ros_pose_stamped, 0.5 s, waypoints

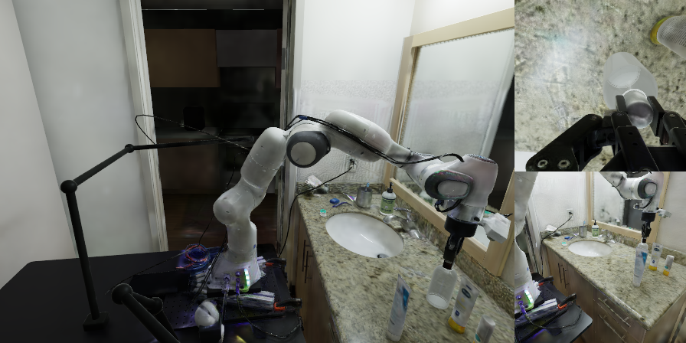R 631 -271 158, -1 1 -100, -81 -59 0, 26. Camera -60 -880 704, 13 94 -33, 99 -13 0
pose: {position: {x: 0.6312, y: -0.2711, z: 0.1577}, orientation: {x: -0.892, y: 0.452, z: 0.004, w: 0.001}}
gripper: {position: 0.0257}

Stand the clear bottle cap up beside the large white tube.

pose: {position: {x: 0.6308, y: -0.2703, z: 0.1563}, orientation: {x: -0.892, y: 0.451, z: 0.004, w: 0.001}}
gripper: {position: 0.0666}
